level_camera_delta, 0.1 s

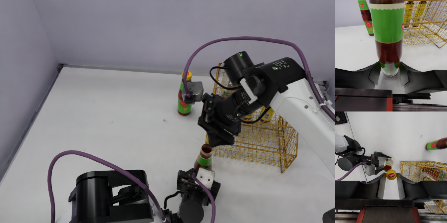R 112 551 379, -54 84 11, 22 1 98, 33. L 99 733 363, 33 5 94, 94 1 -34, 53. Camera 777, 0 77 64, 100 0 0

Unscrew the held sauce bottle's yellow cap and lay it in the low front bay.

R514489506501527502467 L498502500500500501460
